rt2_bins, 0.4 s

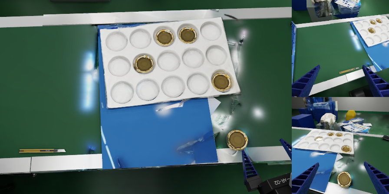R 241 -323 202, 92 26 -30, 28 -96 1, 103. L 247 418 314, 73 -27 -62, -25 -96 12, 96. Camera 163 -17 879, 30 -1 -95, 0 -100 1

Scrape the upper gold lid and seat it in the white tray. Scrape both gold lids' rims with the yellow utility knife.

0 130 125 106 127 134 130 22 127 123 64 61 187 155 67
